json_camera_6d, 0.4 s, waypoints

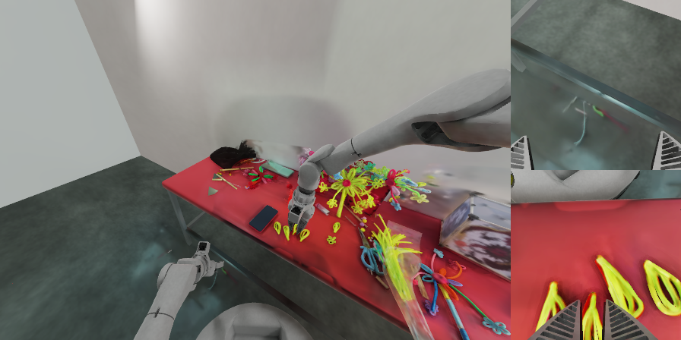R 181 274 716, -3 83 55, -84 -32 44, 20. L -230 474 793, -4 44 90, 100 5 2, 119. Base. Camera 646, 3 -83 -55
{"right": {"position": [0.181, 0.274, 0.716], "rotation": [-0.544, 0.447, -0.710, -0.838, -0.323, 0.439], "gripper": 0.020}, "left": {"position": [-0.230, 0.474, 0.793], "rotation": [0.034, -0.895, 0.444, 0.999, 0.048, 0.020], "gripper": 0.119}, "base": [0.000, 0.000, 0.000]}

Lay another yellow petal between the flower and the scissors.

{"right": {"position": [0.180, 0.282, 0.721], "rotation": [-0.544, 0.448, -0.709, -0.838, -0.324, 0.439], "gripper": 0.020}, "left": {"position": [-0.230, 0.474, 0.793], "rotation": [0.034, -0.895, 0.445, 0.999, 0.048, 0.020], "gripper": 0.119}, "base": [0.000, 0.000, 0.000]}
